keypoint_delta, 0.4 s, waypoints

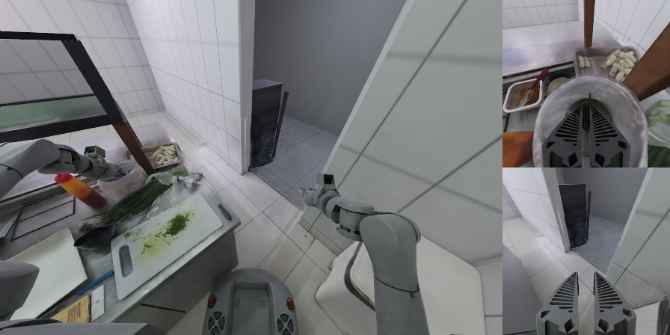R 276 526 428, 6 64 77, 100 0 -7, 38. L -675 553 534, -22 79 57, 93 0 36, 13. Base. Camera 655, 2 67 74, 100 -2 0

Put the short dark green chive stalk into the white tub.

R500500500496500500504500500 L515422492492475527484477521 B500500500
